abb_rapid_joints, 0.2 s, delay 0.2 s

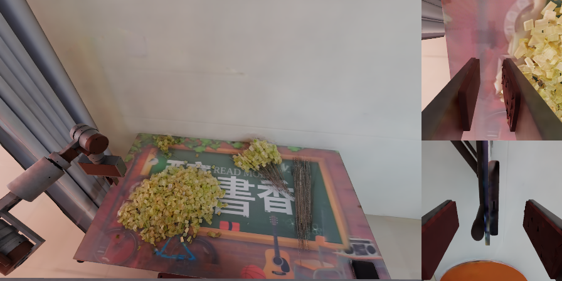R joints 73 -70 -148 -26 -114 94 89, 50 -557 2, 99 -11 0, 0 0 100, 50. L joints -116 -70 127 -88 -31 98 -30, 524 418 125, 0 0 -100, -8 -100 0, 17. Torso joints 168. Base. Camera 61 0 884, 68 0 -73, 0 -100 0
T_ROB_R: MoveAbsJ [72.5,-69.8,-147.8,-25.8,-113.7,94.4,88.8], vmax, fine, tool0;
T_ROB_R: g_MoveTo 49.9;
T_ROB_L: MoveAbsJ [-116.2,-70.1,127.4,-88.2,-31.1,97.8,-30.0], vmax, fine, tool0;
T_ROB_L: g_MoveTo 16.8;
Set_torso [167.9];
Set_base [0.0,0.0,0.0];

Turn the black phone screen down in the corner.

T_ROB_R: MoveAbsJ [72.4,-66.4,-145.9,-33.2,-114.2,90.3,85.6], vmax, fine, tool0;
T_ROB_R: g_MoveTo 50.2;
T_ROB_L: g_MoveTo 17.7;
